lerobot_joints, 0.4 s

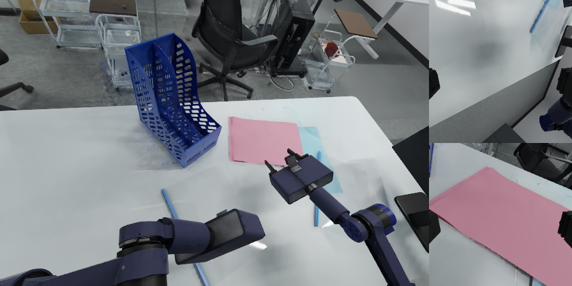R joints -98 65 112 -143 25 40 -8, 504 -421 116, 89 1 -45, 16 -94 29, 82. L joints 15 107 -16 -98 -45 76 -94, 305 -188 182, -12 -68 -72, 5 -73 68, 82. Base. Head -20 60. Camera 291 -22 671, 47 -30 -83, -29 -94 18
{"right_j1.pos": -98.3, "right_j2.pos": 64.8, "right_j3.pos": 112.5, "right_j4.pos": -143.0, "right_j5.pos": 24.7, "right_j6.pos": 40.3, "right_j7.pos": -8.3, "right_grip.pos": 100, "left_j1.pos": 15.0, "left_j2.pos": 107.0, "left_j3.pos": -16.3, "left_j4.pos": -98.2, "left_j5.pos": -44.9, "left_j6.pos": 76.2, "left_j7.pos": -94.4, "left_grip.pos": 100, "forward.pos": 0.0, "left.pos": 0.0, "turn_left.pos": 0.0, "pan.pos": -19.6, "tilt.pos": 59.9}

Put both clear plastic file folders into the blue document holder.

{"right_j1.pos": -98.3, "right_j2.pos": 64.8, "right_j3.pos": 112.5, "right_j4.pos": -143.0, "right_j5.pos": 24.7, "right_j6.pos": 40.3, "right_j7.pos": -8.3, "right_grip.pos": 100, "left_j1.pos": -1.2, "left_j2.pos": 110.4, "left_j3.pos": -3.3, "left_j4.pos": -90.8, "left_j5.pos": -59.8, "left_j6.pos": 84.7, "left_j7.pos": -111.3, "left_grip.pos": 100, "forward.pos": 0.0, "left.pos": 0.0, "turn_left.pos": 0.0, "pan.pos": -19.5, "tilt.pos": 59.8}
